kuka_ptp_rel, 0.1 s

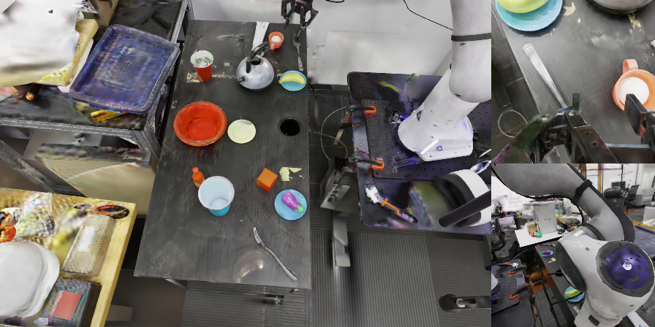R joints -35 38 -23 -104 46 120 31, 406 -432 86, 24 39 -89, 88 -46 4, 48. Camera 524 568 943, 3 -44 -90, -100 -5 -1

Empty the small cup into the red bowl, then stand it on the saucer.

PTP_REL {A1 -1.82, A2 0.44, A3 0.98, A4 0.11, A5 3.62, A6 -0.65, A7 0.92}
GRIP(78.9)
